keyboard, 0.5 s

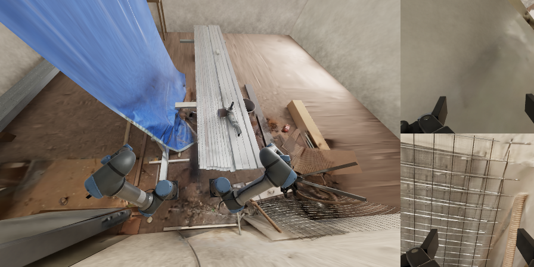R 746 1007 43, 8 37 -93, -97 -17 -15, 87. L -826 1050 63, -74 13 -66, -46 63 63, 87. Camera 1564, 3 86 52, 100 -4 0

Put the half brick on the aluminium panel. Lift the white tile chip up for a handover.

R> d2 r53 s31 k19 q15 j23 L> a16 f31 w5 i15 q11 j26
